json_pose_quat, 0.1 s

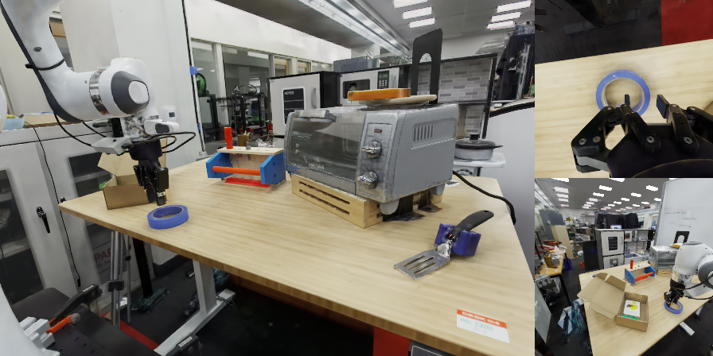R 416 192 55, -1 -2 -100, 18 98 -2, 44. Camera -18 -437 299, 81 51 -28, 51 -85 -7
{"arm": {"position": [0.416, 0.192, 0.055], "rotation": [0.005, -0.088, -0.996, 0.010], "gripper": 0.044}}

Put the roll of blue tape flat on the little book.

{"arm": {"position": [0.426, 0.196, 0.051], "rotation": [0.001, -0.084, -0.996, 0.000]}}
